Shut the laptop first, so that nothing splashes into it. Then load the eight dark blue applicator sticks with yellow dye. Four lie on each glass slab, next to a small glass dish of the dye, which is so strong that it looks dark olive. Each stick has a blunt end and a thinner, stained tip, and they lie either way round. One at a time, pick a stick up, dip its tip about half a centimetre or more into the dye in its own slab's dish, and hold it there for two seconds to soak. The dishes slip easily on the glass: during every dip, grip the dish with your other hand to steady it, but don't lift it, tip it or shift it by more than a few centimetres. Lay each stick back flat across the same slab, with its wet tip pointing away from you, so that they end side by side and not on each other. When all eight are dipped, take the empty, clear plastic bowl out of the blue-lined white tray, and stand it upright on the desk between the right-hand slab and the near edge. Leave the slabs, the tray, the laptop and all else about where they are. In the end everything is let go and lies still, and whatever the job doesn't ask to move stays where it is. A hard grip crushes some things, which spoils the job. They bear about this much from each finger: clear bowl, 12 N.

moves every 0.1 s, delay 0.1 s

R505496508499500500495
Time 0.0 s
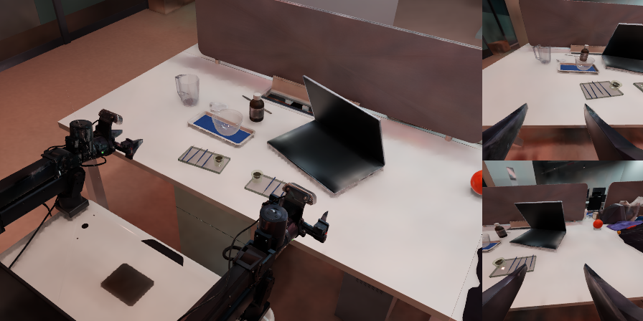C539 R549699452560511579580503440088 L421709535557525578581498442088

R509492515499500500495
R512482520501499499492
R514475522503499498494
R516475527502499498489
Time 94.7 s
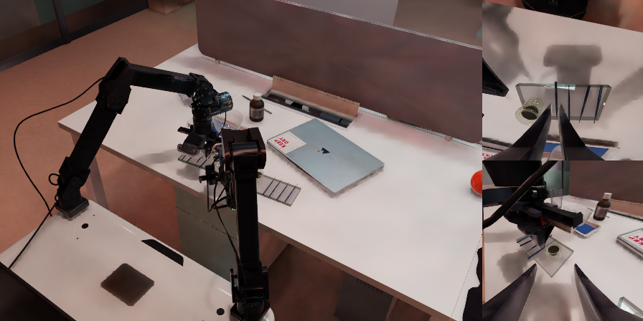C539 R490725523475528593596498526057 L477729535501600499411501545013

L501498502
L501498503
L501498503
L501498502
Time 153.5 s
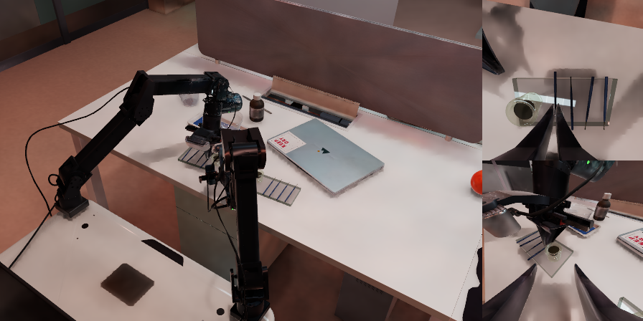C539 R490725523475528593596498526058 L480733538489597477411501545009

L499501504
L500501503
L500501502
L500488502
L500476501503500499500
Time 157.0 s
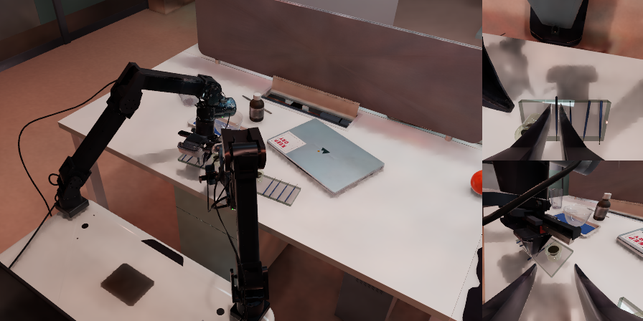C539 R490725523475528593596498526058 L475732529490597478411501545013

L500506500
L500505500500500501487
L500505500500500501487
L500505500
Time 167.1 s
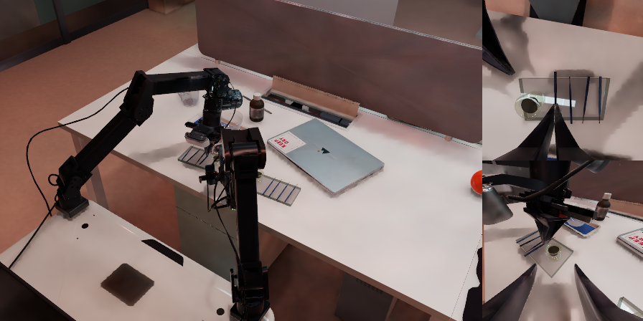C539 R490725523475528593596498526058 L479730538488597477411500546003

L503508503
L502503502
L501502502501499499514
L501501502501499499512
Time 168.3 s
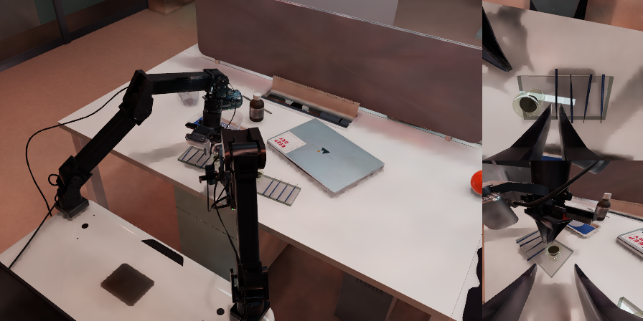C539 R490725523475528593596498526058 L479729539490597480411500545013

L501498496510501494500
L503502498510500494500
L501502498510500494500
L502501497511500493500
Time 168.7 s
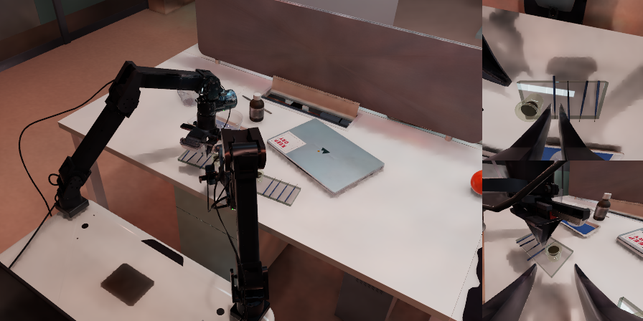C539 R490725523475528593596498526058 L478729536495599491411500545013

L503500498510500494500
L504499501506500496500
L503498502503500498500
L501498501
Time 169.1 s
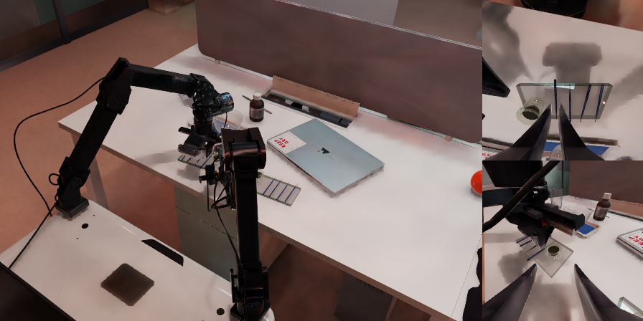C539 R490725523475528593596498526058 L478729535500600500411500546013

L500498501
L501498501
L501498501
hold
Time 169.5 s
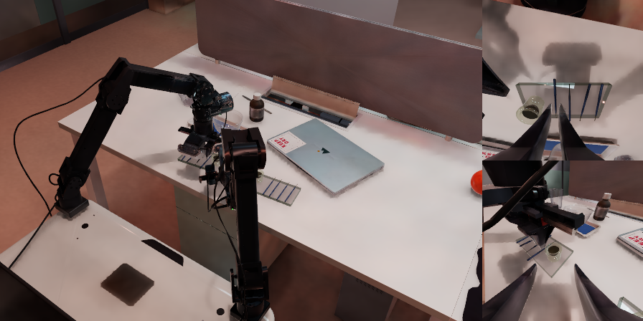C539 R490725523475528593596498526058 L478729535500600501411500546013

hold
L498500493493500503500
L495501486486500507500
L491505480481501510500
L488507479480501511500
L491504486487501507500
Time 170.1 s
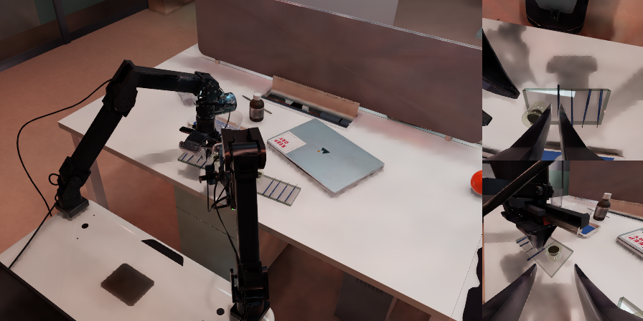C539 R490725523475528593596498526058 L477729532494599487411500545013

L495502491493501503500
L498506496497501501500
L499511496
L499515496
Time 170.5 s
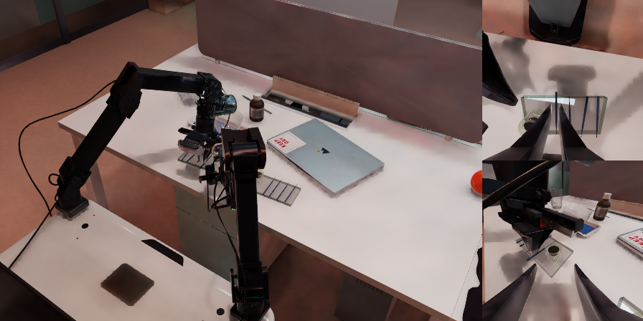C539 R490725523475528593596498526058 L475730530490598480411500545013

L500516497
L500512497
L500507496
L499505496498501500487
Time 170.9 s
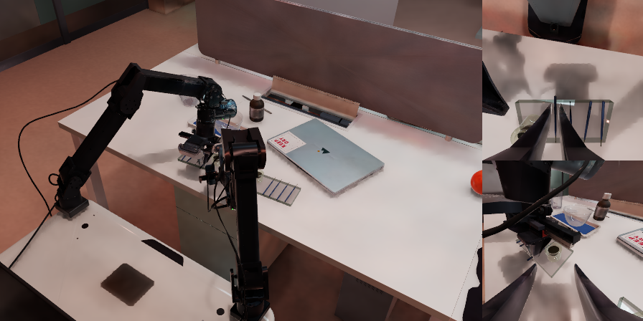C539 R490725523475528593596498526058 L475733530490597480411500545013

L499505496498501500487
L500505497
L499505497
L499505497
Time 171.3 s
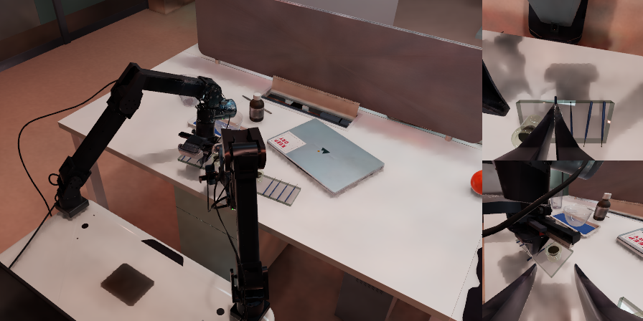C539 R490725523475528593596498526058 L476733530490597480411501546002

L499504497
L499504498
L499504498
L499496498
L499487498
L499479497
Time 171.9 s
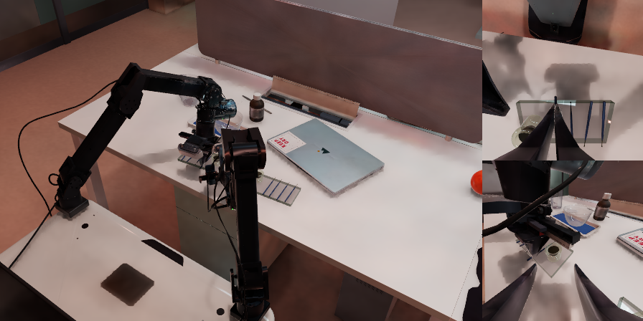C539 R490725523475528593596498526058 L475733530490597479411501546002

L500473498
L500480499
L499488499
L499492500
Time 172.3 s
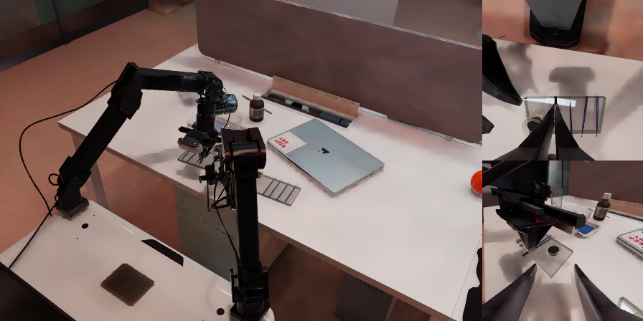C539 R490725523475528593596498526058 L475728529489597478411500546002

L500493500
L500492500
L500492500
L500494501
L500497501
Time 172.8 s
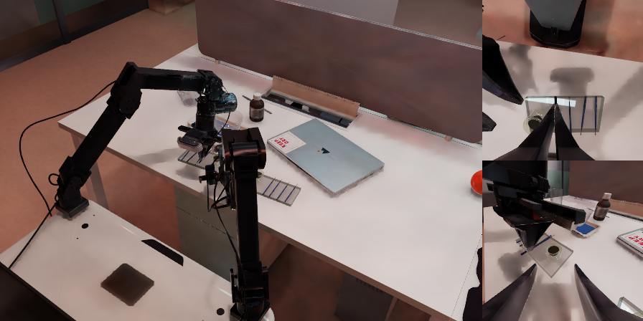C539 R490725523475528593596498526058 L475726529489597478411500546002

L500498501
hold
hold
hold
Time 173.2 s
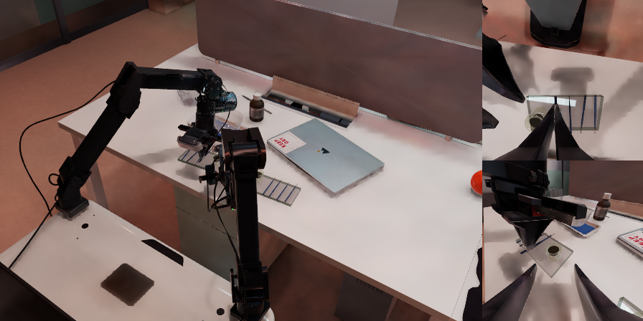C539 R490725523475528593596498526058 L475726529489597478411501546002

hold
L501509503500499500498
L502518505500498500498
L501522504
L500523502
L501514501
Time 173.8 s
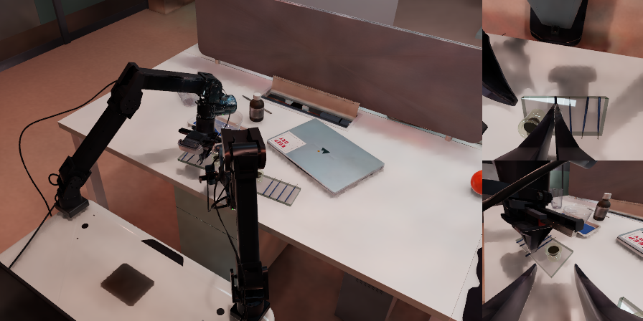C539 R490725523475528593596498526058 L476730530490597478411501545002

L501508500
L500505499500500501514
L500505499499500501512
L500504499499500501508
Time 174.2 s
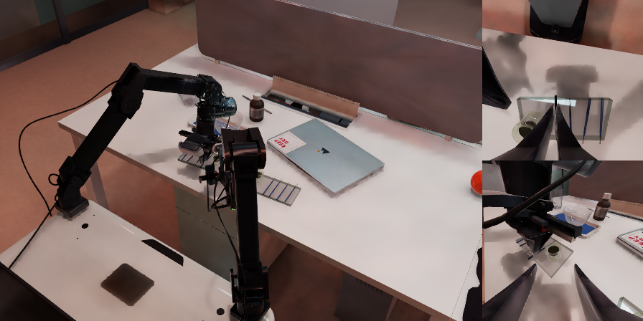C539 R490725523475528593596498526058 L476732531490597478411501545009

L500504499
L499502500
hold
L500492500
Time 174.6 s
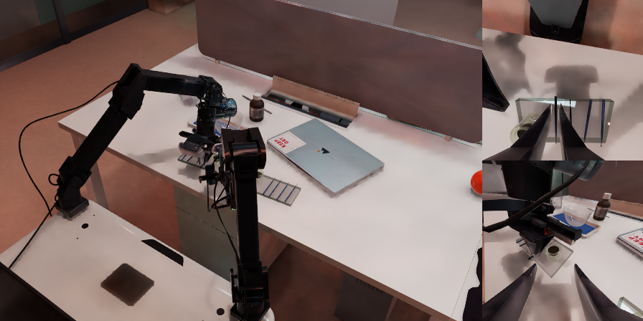C539 R490725523475528593596498526058 L476733531490597478411501545013

L500482500
L501484504506500497500
L502490506510500495500
L505494510513500494500
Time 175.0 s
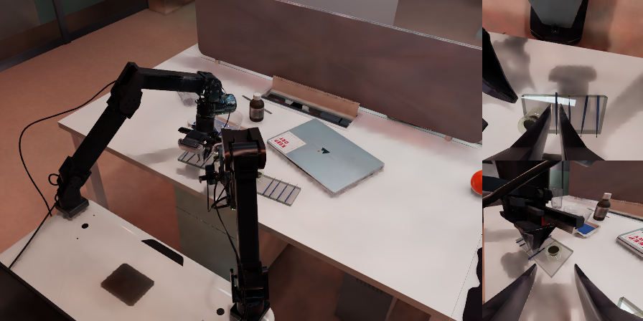C539 R490725523475528593596498526058 L476729531491598480411501545013

L505497508509500496500
L504500509509500496500
L503501509510500496500
L505501510512500494500
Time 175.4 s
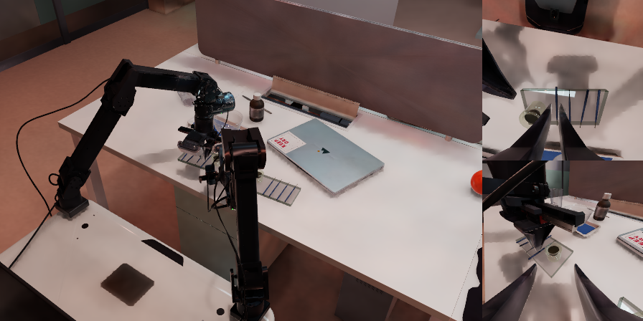C539 R490725523475528593596498526058 L477729533496600491411500545013

L505500509510500495500
L504499507506499497500
L502498505503499498500
L501498503
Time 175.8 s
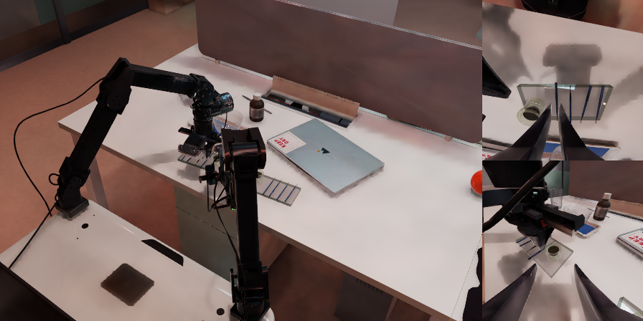C539 R490725523475528593596498526058 L478730534500600499411500545013

L501497503
L501497503
L500498503
L500499502
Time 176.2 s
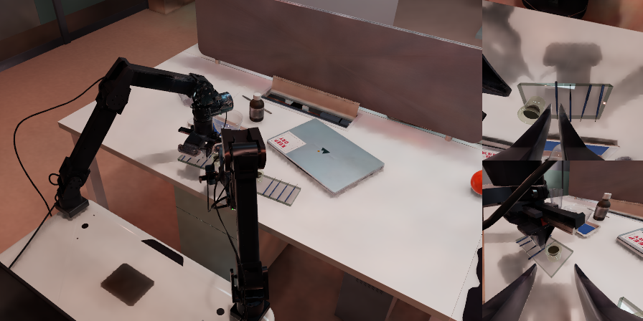C539 R490725523475528593596498526058 L478729535501600500411501545013

hold
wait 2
L496501493493500504500
L493502486486501508500
L490504479481501509500
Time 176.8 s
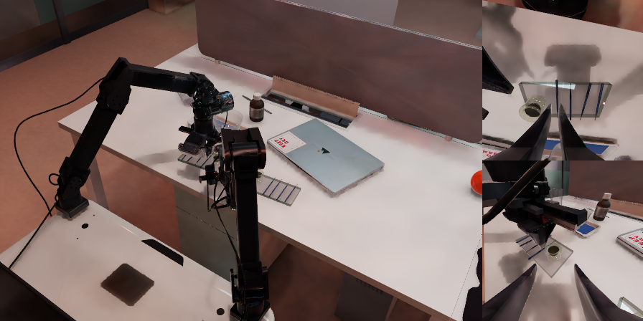C539 R490725523475528593596498526058 L478728534499600497411500545013

L488505478481501510500
L493503485487501506500
L496502492493501503500
L499506495497501501500
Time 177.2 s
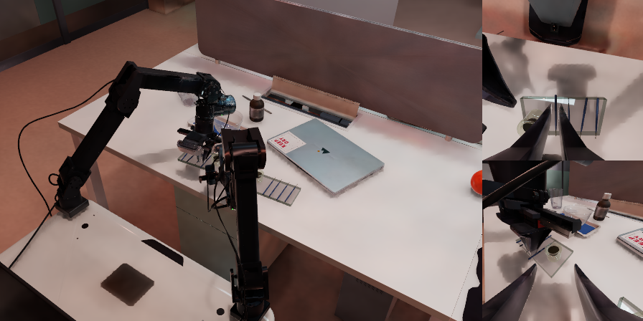C539 R490725523475528593596498526058 L475729530490598480411500545013

L500511496
L500514497
L501515497
L501510497
